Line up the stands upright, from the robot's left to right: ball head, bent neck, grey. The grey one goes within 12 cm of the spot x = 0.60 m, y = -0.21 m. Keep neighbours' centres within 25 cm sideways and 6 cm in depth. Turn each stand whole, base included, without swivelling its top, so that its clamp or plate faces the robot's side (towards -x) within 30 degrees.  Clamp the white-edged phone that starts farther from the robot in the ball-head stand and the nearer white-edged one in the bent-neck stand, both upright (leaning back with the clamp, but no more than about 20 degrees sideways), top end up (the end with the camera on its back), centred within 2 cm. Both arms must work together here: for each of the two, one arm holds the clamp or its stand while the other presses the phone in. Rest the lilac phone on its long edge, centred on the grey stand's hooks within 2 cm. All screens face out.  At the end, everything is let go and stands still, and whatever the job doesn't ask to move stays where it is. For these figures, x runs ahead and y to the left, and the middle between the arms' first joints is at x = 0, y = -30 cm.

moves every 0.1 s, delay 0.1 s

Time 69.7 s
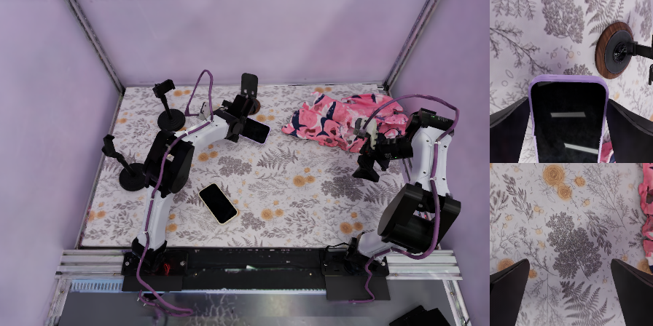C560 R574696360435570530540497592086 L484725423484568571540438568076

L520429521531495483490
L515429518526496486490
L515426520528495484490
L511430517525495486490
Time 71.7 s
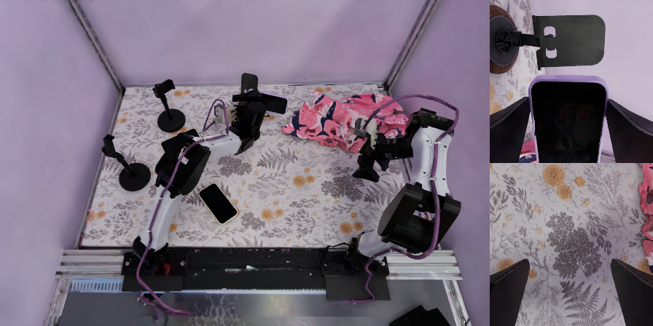C560 R574696360435570530540497592086 L499707437486521597509403522076

L500476499504500496490
L499488499
hold
L500510500
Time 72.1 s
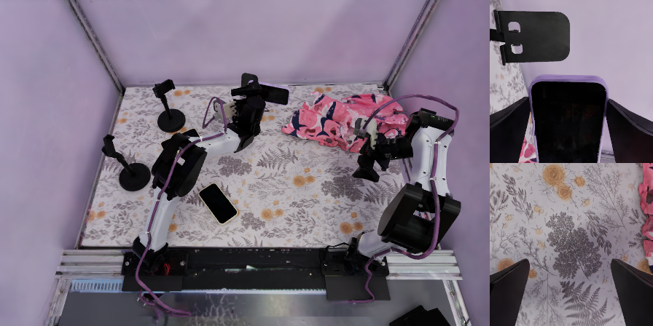C560 R574696360435570530540497592086 L500697437487515598503401516076

L500513500497500502490
L500512500497500502490
L500512500497500502490
L500512500498500502490
L500510501498501502490
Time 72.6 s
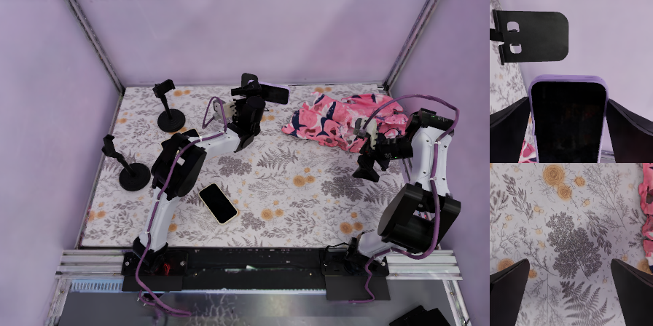C560 R574696360435570530540497592086 L500697437486515598503401516076

L500509501
L500509501
L501509500
L501509500
L501509500
L501509500
L489508501
L476507502
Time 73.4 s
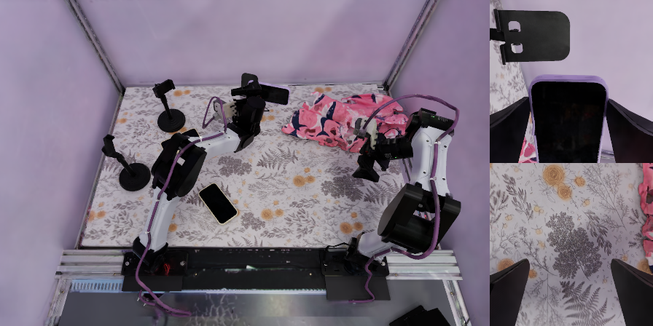C560 R574696360435570530540497592086 L500697437487516598503401516076

L463505501
L451496504
L455479504504500498490
L458460505508501495490
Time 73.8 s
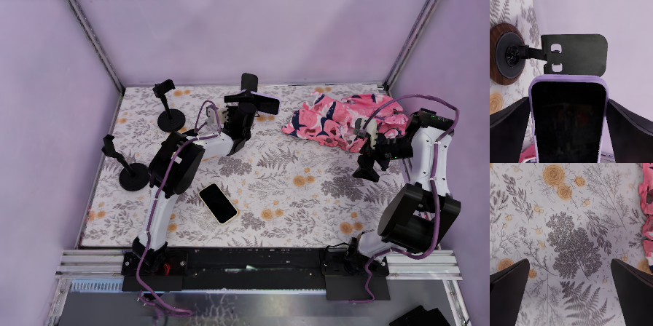C560 R574696360435570530540497592086 L490710437486524596509404525076

L462452504510503493490
L468455502510503494490
L473466510509502495490
L481476518508502497490
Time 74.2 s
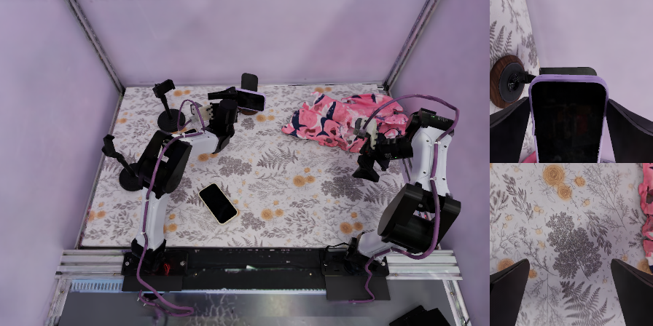C560 R574696360435570530540497592086 L478706439487522597506403523076

L495485526507503497490
L505492533506502498490
L509494529505502498490
L510500525504502499490
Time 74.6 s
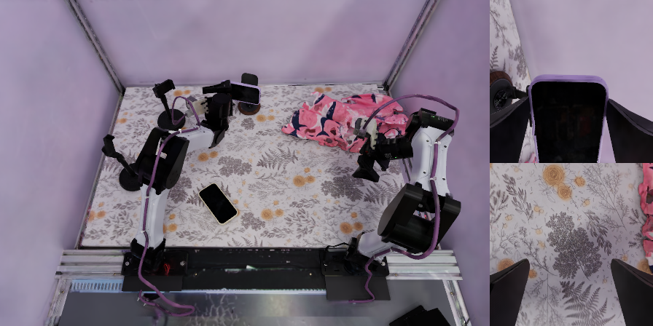C560 R574696360435570530540497592086 L476705447488519597504402520076

L506500521503501500490
L506498524503500500490
L502496519
L500498515
